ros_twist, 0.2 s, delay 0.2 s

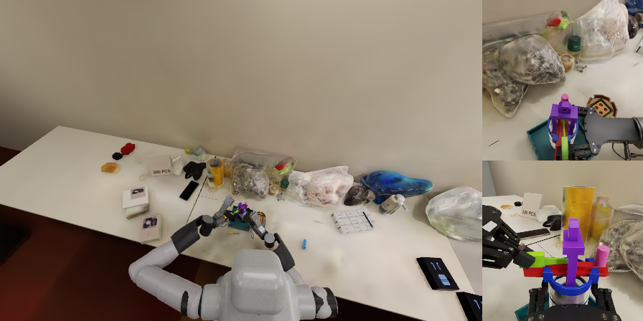R 489 49 134, 76 63 -17, 64 -77 0, 62. L 452 92 189, 54 -54 -64, -68 -73 3, 10. Camera -42 72 1269, 65 -1 -76, 0 -100 2

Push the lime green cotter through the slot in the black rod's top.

right_twist: {linear: {x: 0.000, y: 0.000, z: 0.000}, angular: {x: 0.00, y: 0.00, z: 0.00}}
right_gripper: {position: 0.053}
left_twist: {linear: {x: 0.003, y: -0.003, z: 0.000}, angular: {x: 0.00, y: 0.00, z: 0.00}}
left_gripper: {position: 0.000}
